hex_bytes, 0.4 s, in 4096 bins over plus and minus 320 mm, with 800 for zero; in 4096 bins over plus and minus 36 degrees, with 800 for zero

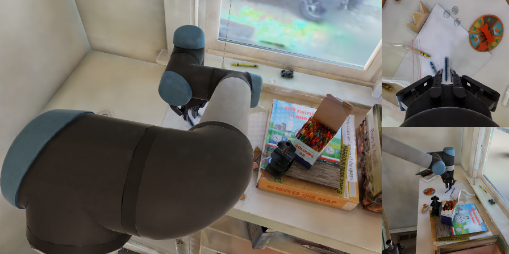R -6 728 591, 0 100 0, -91 0 -42, 21. Camera 770, 0 80 60, 100 0 0

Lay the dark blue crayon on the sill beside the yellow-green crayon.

7FD7EC8367FE808801C2B
